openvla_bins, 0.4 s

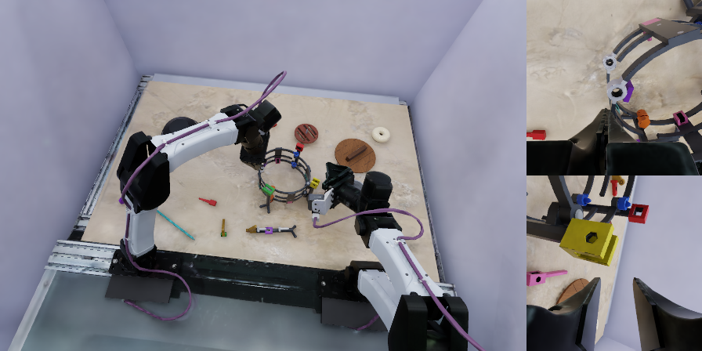R 193 -13 825, -60 -46 66, -14 -75 -65, 33. L -19 -34 876, 15 22 96, 97 16 -19, 0. Camera 864, 2 -47 -88

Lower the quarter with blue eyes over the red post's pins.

110 130 96 77 122 136 100 119 127 126 125 126 129 0
